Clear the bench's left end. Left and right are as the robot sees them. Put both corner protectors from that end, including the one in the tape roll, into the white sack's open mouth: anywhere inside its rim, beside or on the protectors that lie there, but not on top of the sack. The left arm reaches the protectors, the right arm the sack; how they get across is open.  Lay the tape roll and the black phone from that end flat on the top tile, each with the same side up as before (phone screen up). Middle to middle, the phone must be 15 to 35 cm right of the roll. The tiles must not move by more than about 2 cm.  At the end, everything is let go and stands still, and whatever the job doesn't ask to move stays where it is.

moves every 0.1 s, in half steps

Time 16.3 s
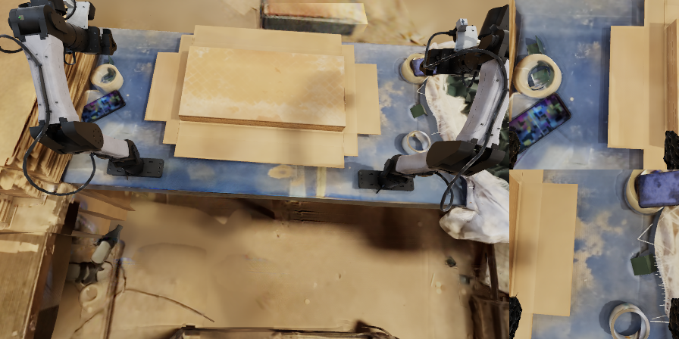C574 R634681384501588547600501496094 L384679400504587550600498495094

L491516513498498502460
L482530527496494504460
L465560554494490508460
L449580579495484512471
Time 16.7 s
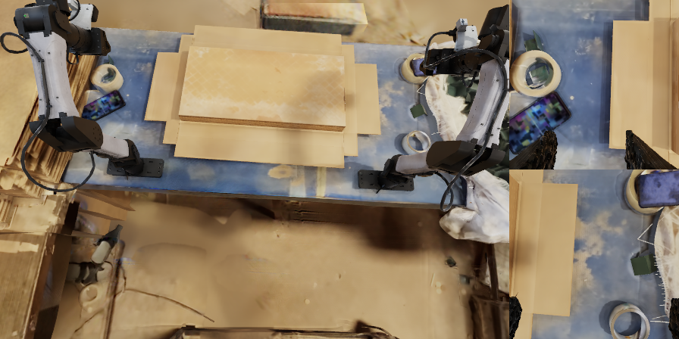C574 R634681384501588547600501496094 L383685403503589546600498496039

L430598602495480516481
L417604617497474520494
L411606625499472524500
L409608628501472524500
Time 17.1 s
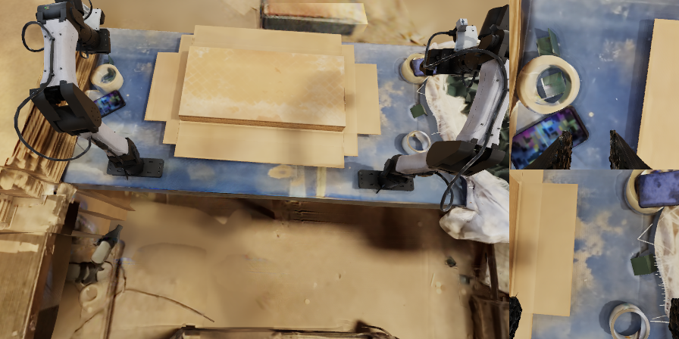C574 R634681384501588547600501496094 L374705418493593537600506504027

L407604626502472526500
L405604624502470526500
L413592613501472524500
L416572609505472524500
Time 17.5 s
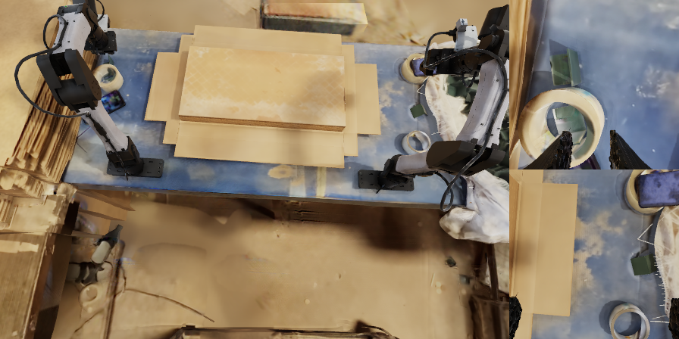C574 R634681384501588547600501496094 L364727434482594528598515513027

L427548592511478521500
L438538574513482517500
L453528551511486513500
L460518538511488511500
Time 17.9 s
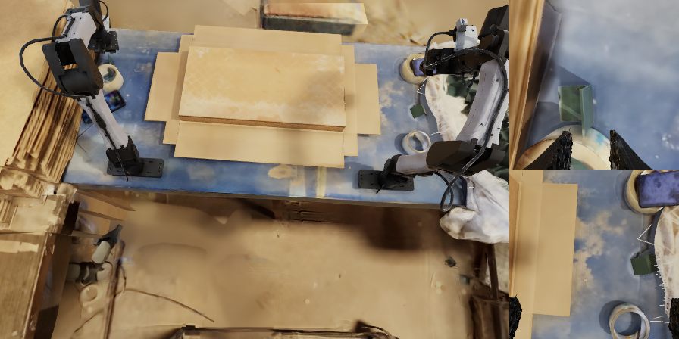C574 R634681384501588547600501496094 L358737442475593527596521518027

L468502530511490509500
L473492524510492507500
L477494517506492506500
L479494513504494506500
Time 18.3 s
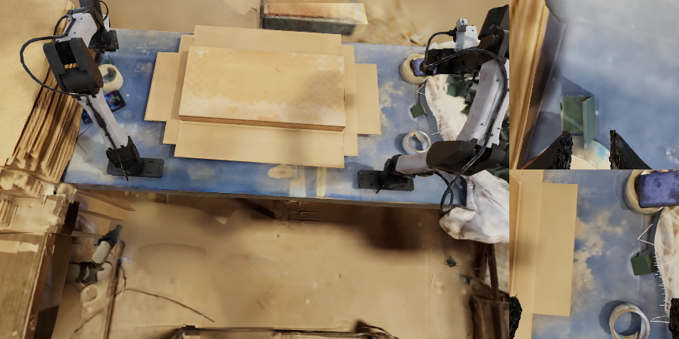C574 R634681384501588547600501496094 L357737444474592530596521520027

L479494511504494506500
L479494511504494506500
L483494511504494504500
L486496509502496504500
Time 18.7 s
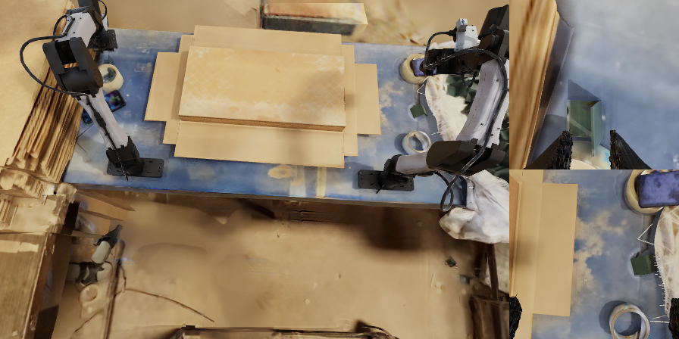C574 R634681384501588547600501496094 L355737445471591530595523522027

L494496506
hold
hold
hold
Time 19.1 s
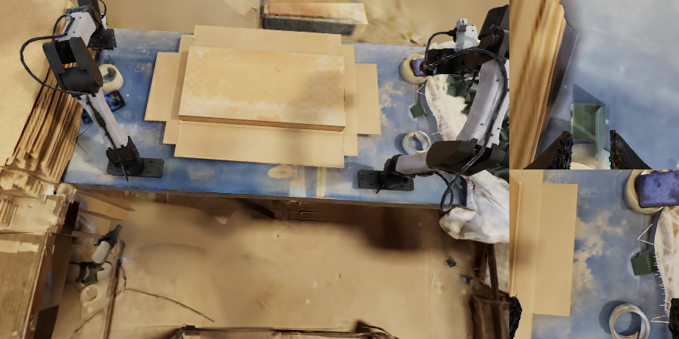C574 R634681384501588547600501496094 L354736446470590530594524523027

hold
L498510504504500500500
L492520508508500500500
L492536508508500502500
L496556500506500500500
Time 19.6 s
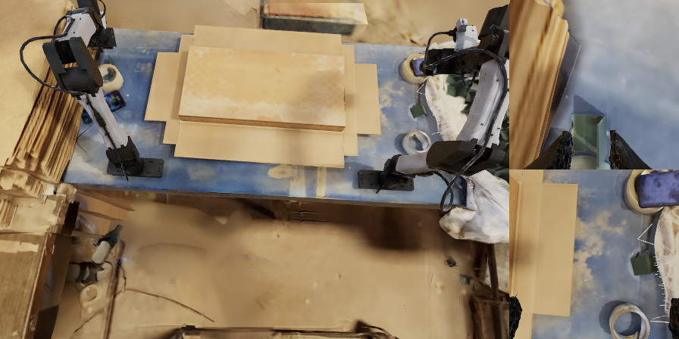C574 R634681384501588547600501496094 L353737448469589534594523524027

L500570496506500500500
L502574496506500502500
L502568496508500502500
L500558496508500502500
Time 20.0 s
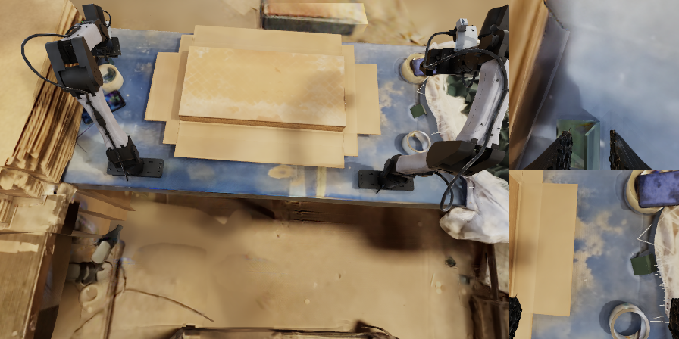C574 R634681384501588547600501496094 L353747447469588536594523525027

L500544496506500502500
L500534496
L502526492
L501524488
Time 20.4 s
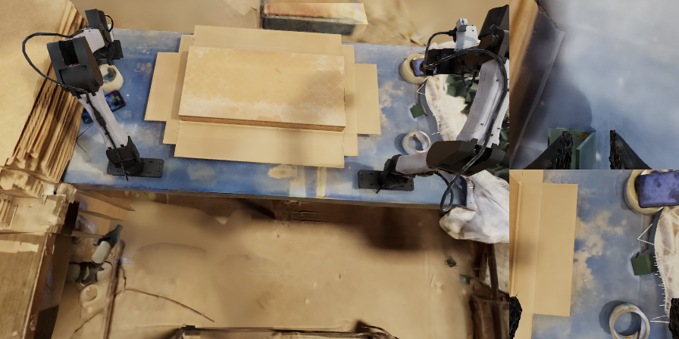C574 R634681384501588547600501496094 L353750448468586539594523526027

L503522484
L503520484
L503520484496502500474
L503520484496502500474
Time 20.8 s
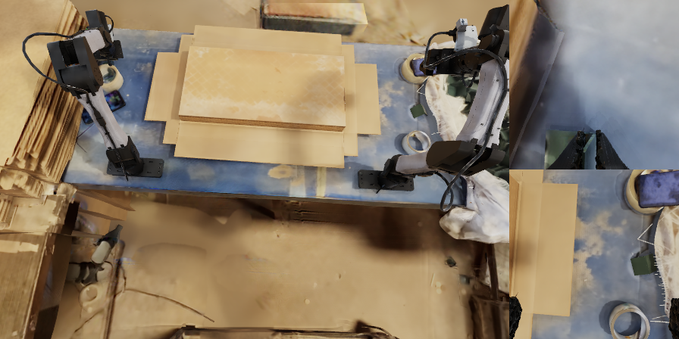C574 R634681384501588547600501496094 L353751448467586540594523526006

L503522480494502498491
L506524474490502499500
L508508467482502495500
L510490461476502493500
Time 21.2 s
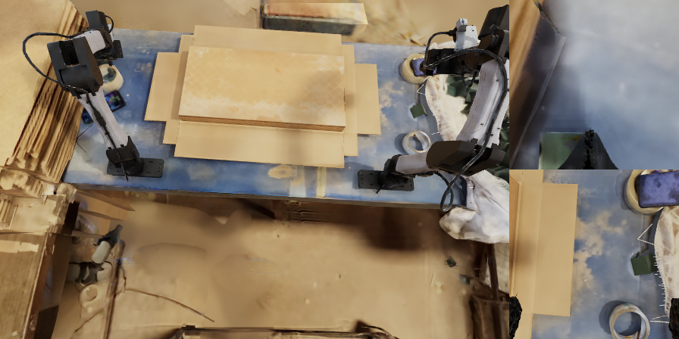C574 R634681384501588547600501496094 L352751448467585540593524527002

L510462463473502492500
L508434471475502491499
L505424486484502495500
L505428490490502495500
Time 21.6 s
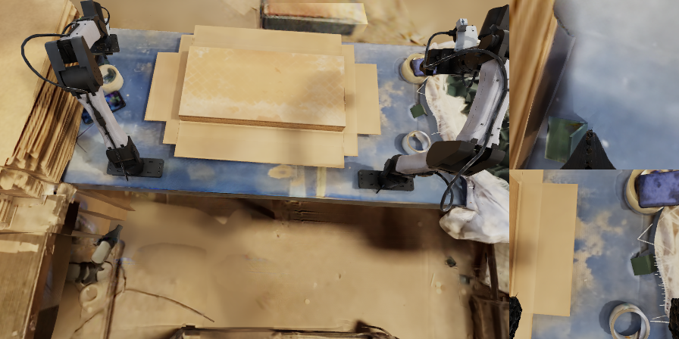C574 R634681384501588547600501496094 L352743448468588534594524525000

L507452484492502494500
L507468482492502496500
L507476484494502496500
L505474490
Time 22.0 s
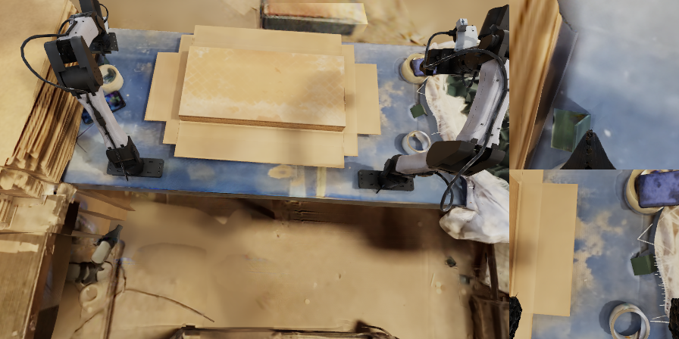C574 R634681384501588547600501496094 L353742446469590531594524524000

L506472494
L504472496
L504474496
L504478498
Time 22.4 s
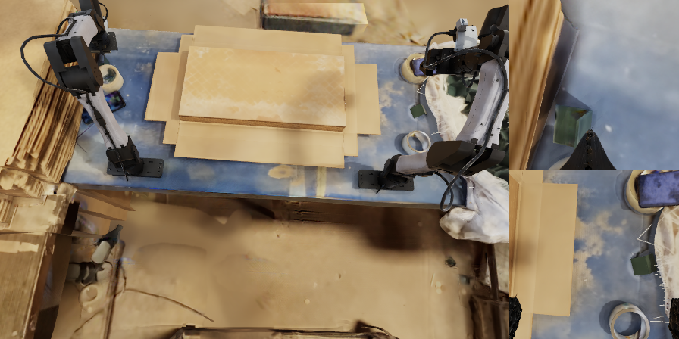C574 R634681384501588547600501496094 L353741446469590530594524524000

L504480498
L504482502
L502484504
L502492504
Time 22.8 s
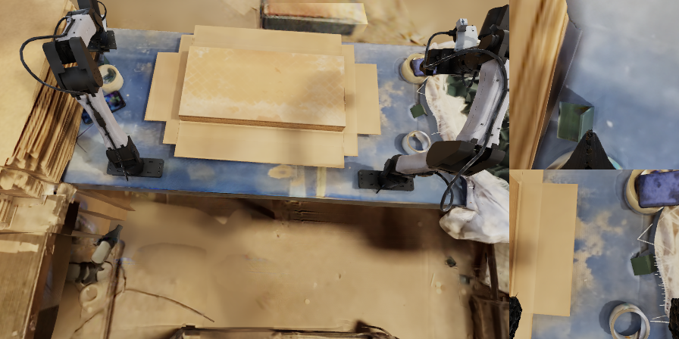C574 R634681384501588547600501496094 L353738445469590531594524524000

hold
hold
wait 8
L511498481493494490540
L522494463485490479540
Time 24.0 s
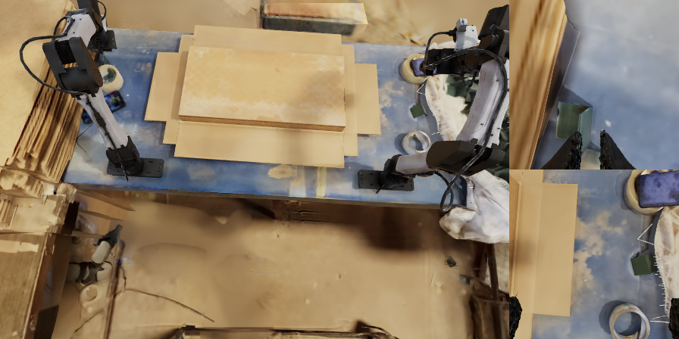C574 R634681384501588547600501496094 L354738445471591530595523524027

L540484432472482464539
L551474407463474450515
L554494399463472450508
L556516397463474454500
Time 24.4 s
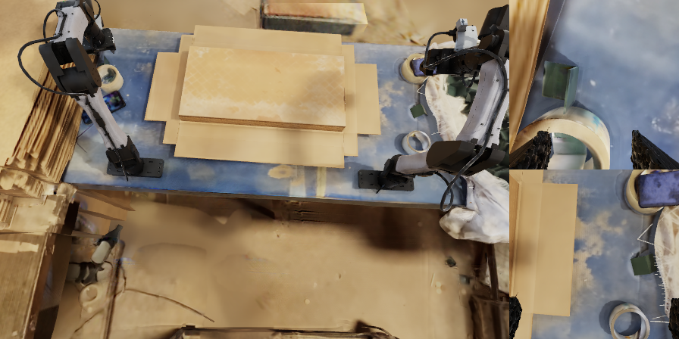C574 R634681384501588547600501496094 L358734437486597518595508531054

L547532415470482468500
L538538436479488479500
L527532454485492487500
L518520469490494493500
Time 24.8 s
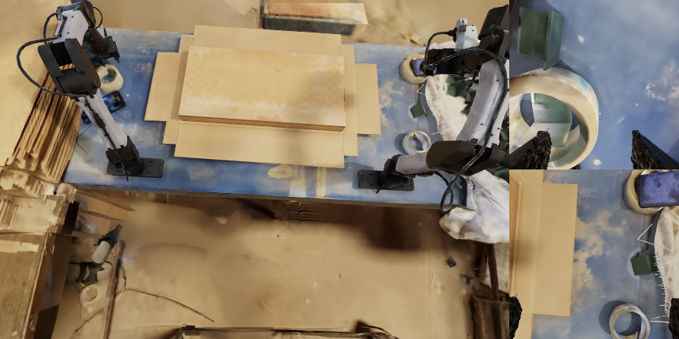C574 R634681384501588547600501496094 L362737429495599509594502535054

L513510481492496494500
L511508483494496496500
L511508483494496496500
L511508483494496496500
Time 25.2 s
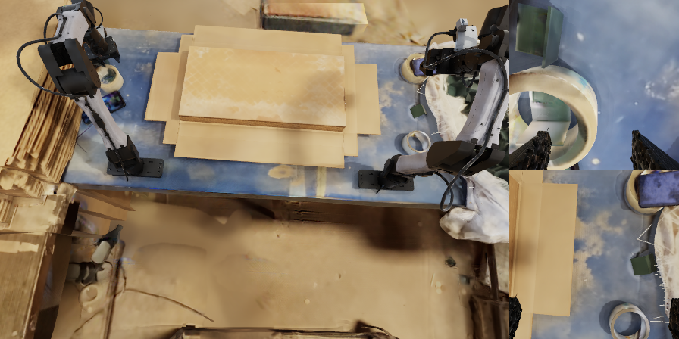C574 R634681384501588547600501496094 L362738429495599509593501536054

L509508483494498496500
L507506486494500496500
L507504490
L506502492
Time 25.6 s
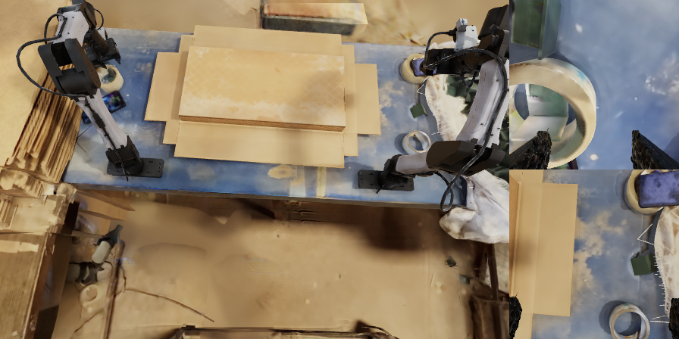C574 R634681384501588547600501496094 L363738428496600507593501537054

L504502494
hold
hold
hold
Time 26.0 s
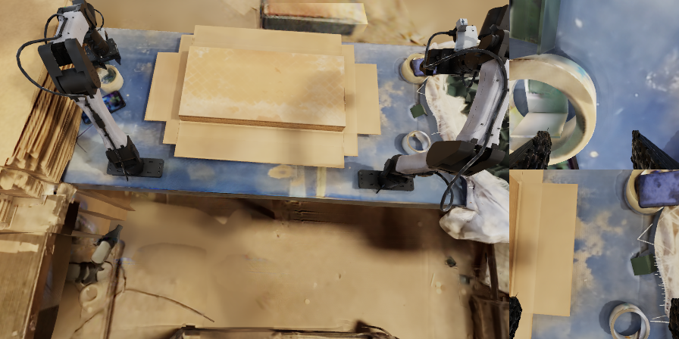C574 R634681384501588547600501496094 L363739427497600506593501537054

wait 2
L496502500
L494504498
L494520500502500502500
L494538506506500502500
L493550512510500503500
L487554525516500505500
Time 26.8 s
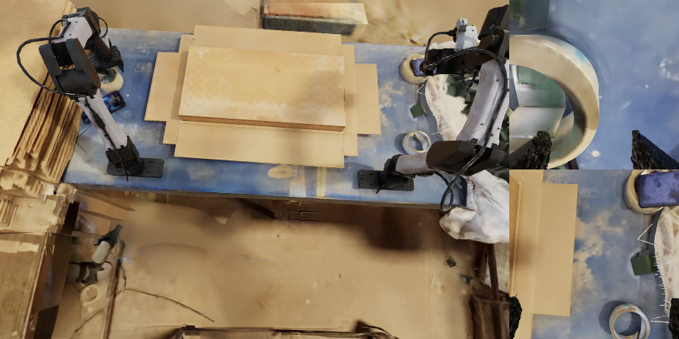C574 R634681384501588547600501496094 L365745423498600502593501536054

L486546531518500507500
L486540533520500507500
L486528531518500507500
L487522525514500505500
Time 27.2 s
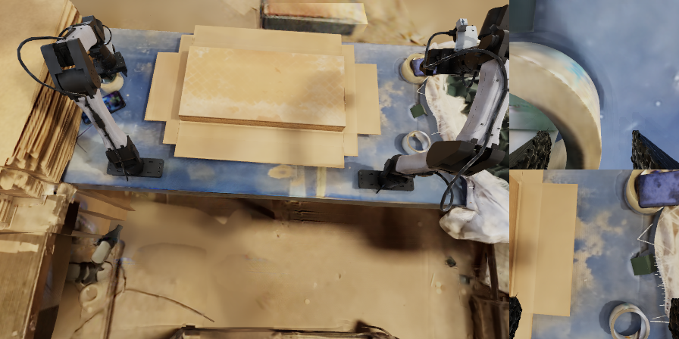C574 R634681384501588547600501496094 L364752423497600506593501536054

L487510523512500503500
L489504521510500503500
L489502519508500504500
L491502519508500504500
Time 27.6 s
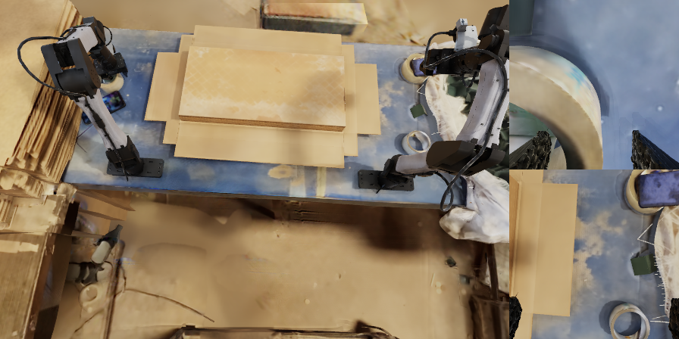C574 R634681384501588547600501496094 L364753423497600506593501536054

L489500519508500504500
L491500519508500504500
L491500517506500502500
L493502512
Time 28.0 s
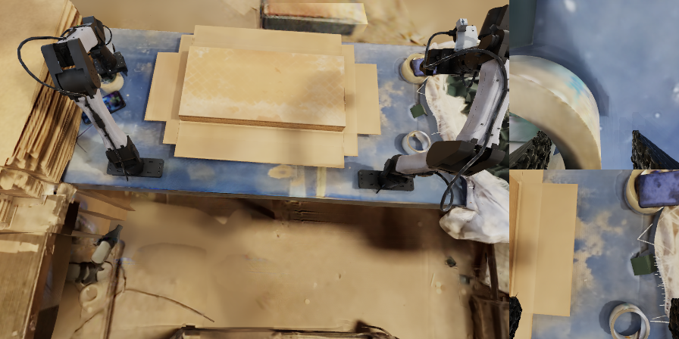C574 R634681384501588547600501496094 L364753425496600509593500536054

L492502506
L494502504
L496502502
hold
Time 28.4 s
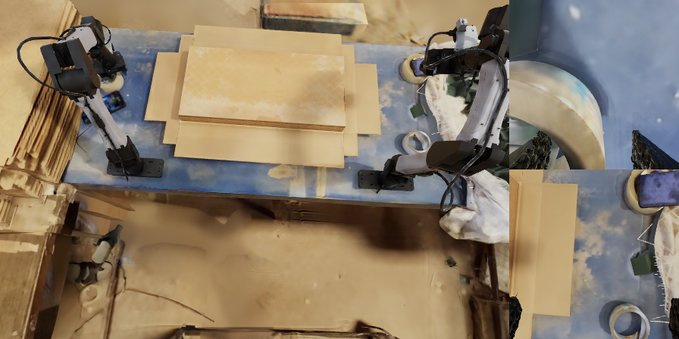C574 R634681384501588547600501496094 L363752426496599510593500537054

hold
hold
L500502502500502500487
L500502502500500500487
L500502502500500500468
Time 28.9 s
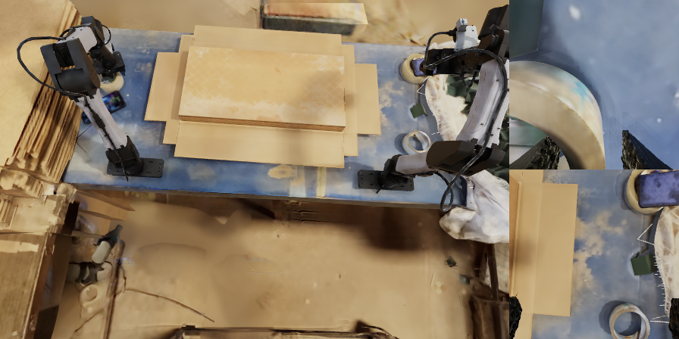C574 R634681384501588547600501496094 L363752426496599510593500537036

L500502502500500500475
L500502502500500500480
L502502498498500500489
L502502498498500500480
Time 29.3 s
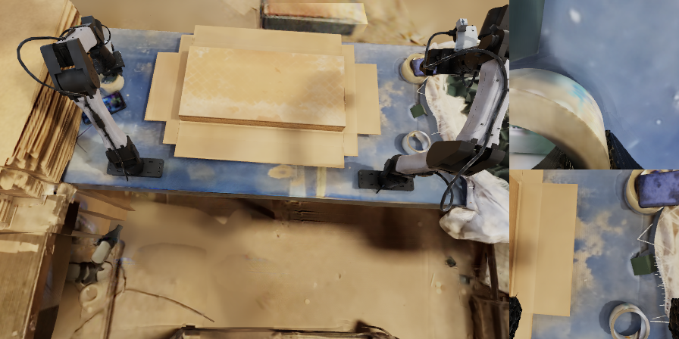C574 R634681384501588547600501496094 L363752426496599511593500537021

L502502498498500500481
L508500502498500500481
L516498505
L522494507
L525490509
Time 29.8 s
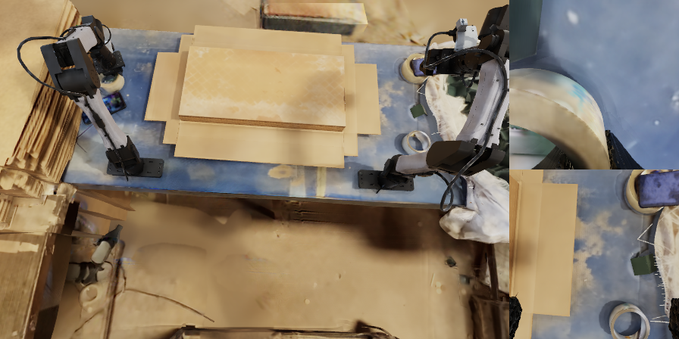C574 R634681384501588547600501496094 L364752426496599511593500537021

L524480505496500500490
L518470497492498498490
L512452491490498499490
L509442485486496497490
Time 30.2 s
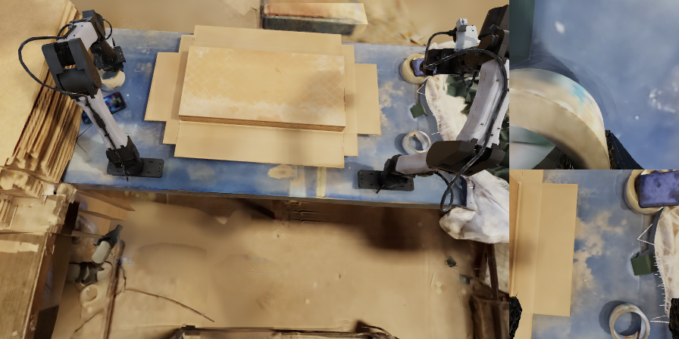C574 R634681384501588547600501496094 L365747428496599511593500536021

L511430481486496497490
L511422481486498497490
L511432483488498499490
L511440485490498499490
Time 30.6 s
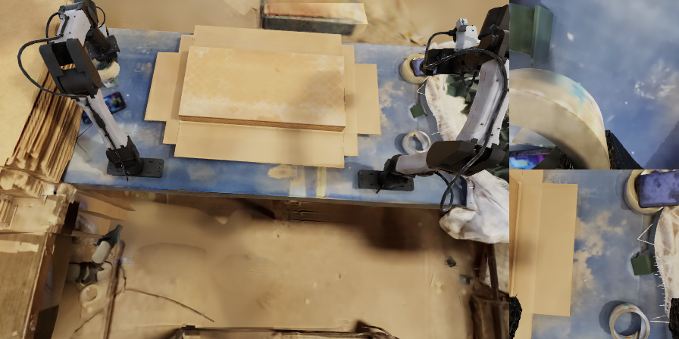C574 R634681384501588547600501496094 L365736430496599510593500536021

L511466481490498499490
L513484481490498499490
L513496481490498499490
L511496485492498498490
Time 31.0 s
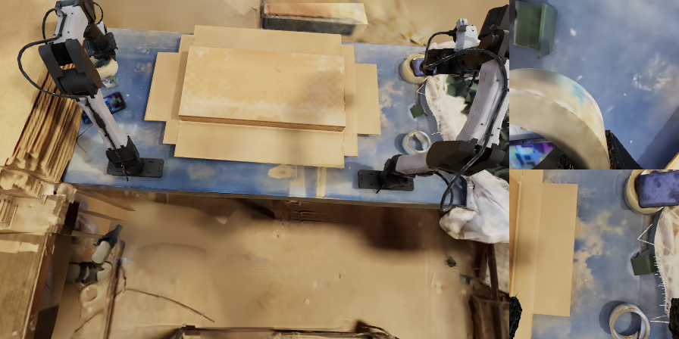C574 R634681384501588547600501496094 L365733429496600508593501536021

L511496489494498498490
L512496491
L510496493
L506498494
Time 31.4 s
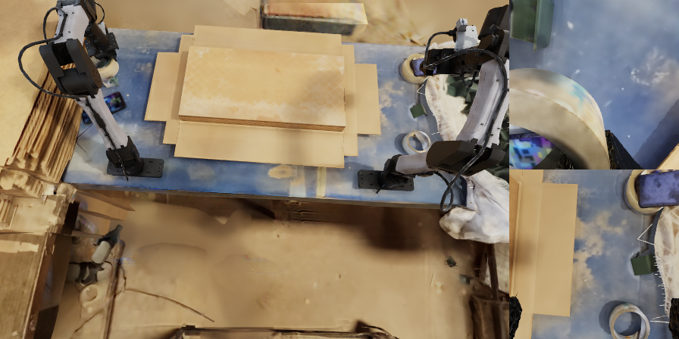C574 R634681384501588547600501496094 L366733428497600506593501536021

L502500496
hold
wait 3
L520496495502502500490
L539494490502506500490
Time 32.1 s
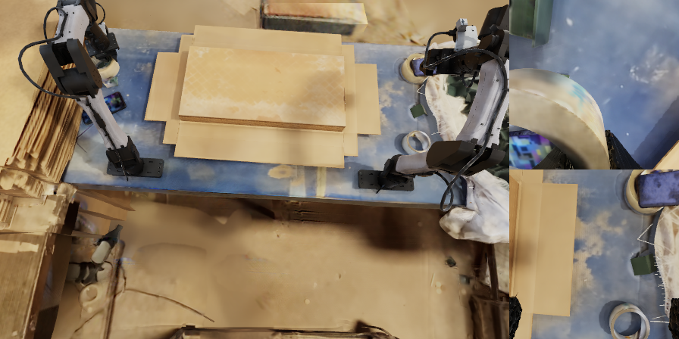C574 R634681384501588547600501496094 L367733428497600506593501537021

L579488479502510500490
L610480469504514500490
L636460464508516502490
L648446465514518501490
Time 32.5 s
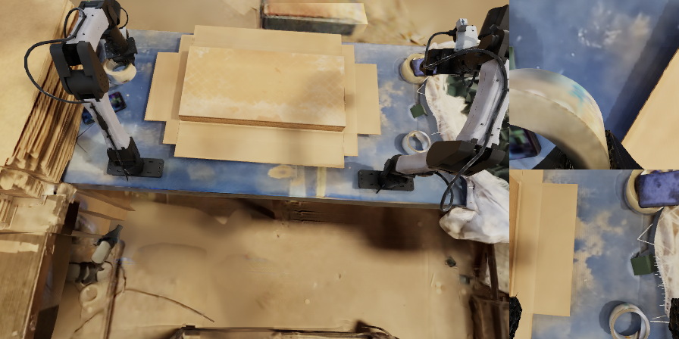C574 R634681384501588547600501496094 L386733424498600503596501526021

L654446461514516501490
L652454455510514499490
L645466451508512502490
L639472448504510502490
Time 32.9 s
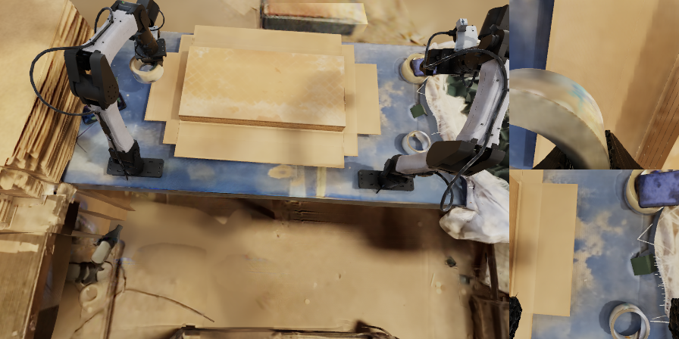C574 R634681384501588547600501496094 L415728419500600508599499513021

L631474450506508502490
L624472455508508504490
L612470467510506503490
L605476478510506503490
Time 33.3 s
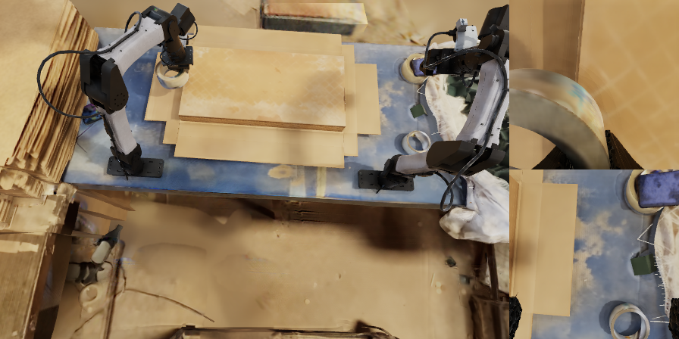C574 R634681384501588547600501496094 L439724410503600509600497502021

L593490482506504506490
L583502483504504508490
L573504484502504508490
L567498484504504508490
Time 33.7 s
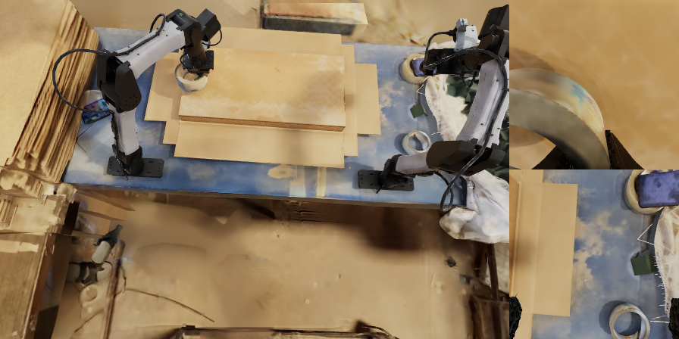C574 R634681384501588547600501496094 L456724407504599510600497496021

L553506489506504508490
L544516491506504508490
L522530497504500508490
L510536507504498508490
